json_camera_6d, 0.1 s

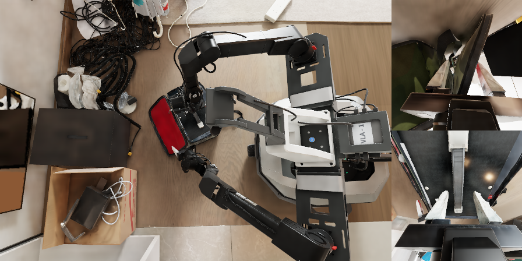R -8 -97 1063, 0 18 98, 89 -45 8, 54. L -90 79 1124, -61 -48 62, -79 36 -50, 59. Camera 1193, 0 -18 -98
{"right": {"position": [-0.008, -0.097, 1.063], "rotation": [-0.457, -0.875, 0.161, 0.889, -0.450, 0.083], "gripper": 0.054}, "left": {"position": [-0.090, 0.079, 1.124], "rotation": [-0.014, 0.796, 0.604, -0.788, 0.363, -0.497], "gripper": 0.059}}

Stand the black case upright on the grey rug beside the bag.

{"right": {"position": [-0.009, -0.099, 1.071], "rotation": [-0.463, -0.872, 0.158, 0.886, -0.455, 0.088], "gripper": 0.015}, "left": {"position": [-0.090, 0.079, 1.124], "rotation": [-0.014, 0.797, 0.604, -0.789, 0.363, -0.496], "gripper": 0.060}}
